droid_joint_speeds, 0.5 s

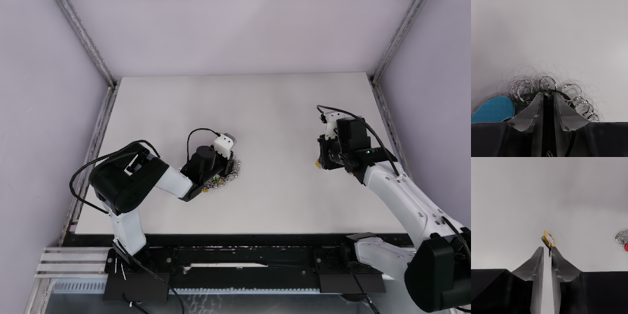R joints 10 66 43 -28 -2 -1, 286 -254 129, 62 14 -77, 21 -98 0, 3. L joints -38 109 34 50 -2 0, 343 44 28, 73 -54 -42, -59 -80 0, 8. Camera -115 -1 853, 49 3 -87, 0 -100 -3

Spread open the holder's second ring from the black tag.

[0.00, 0.00, 0.00, 0.00, 0.00, 0.00, 1.00, 0.00, 0.01, -0.01, 0.03, 0.00, 0.00, 1.00]
